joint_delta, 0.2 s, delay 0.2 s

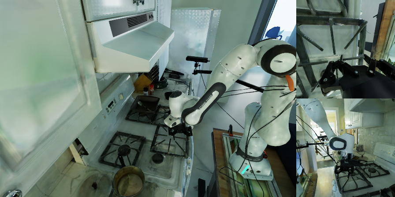R joints 8 0 -12 -152 -2 140 -93, 370 -28 48, -20 0 -98, -98 -2 20, 84. Camera 392 683 803, 23 -81 -54, -96 -27 0

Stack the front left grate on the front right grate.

R501503500502501505499459
